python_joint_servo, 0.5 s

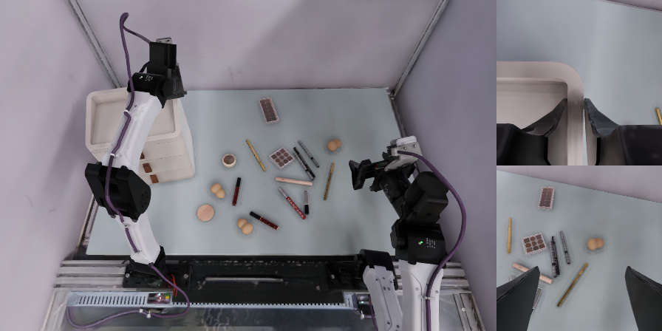R joints -7 27 45 -27 -20 -6, 229 -279 299, 96 23 -14, 24 -97 5, 85. L joints -11 108 115 -47 -18 -14, 495 259 280, 78 16 -61, 20 -98 0, 15. Camera -175 7 949, 51 3 -86, 1 -100 -2
right.servo_j([-0.116, 0.470, 0.788, -0.476, -0.354, -0.105])
right.gripper.move(0.085)
left.servo_j([-0.184, 1.890, 2.010, -0.827, -0.312, -0.238])
left.gripper.move(0.015)

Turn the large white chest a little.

left.servo_j([-0.259, 1.924, 2.012, -0.836, -0.687, -0.526])
left.gripper.move(0.000)
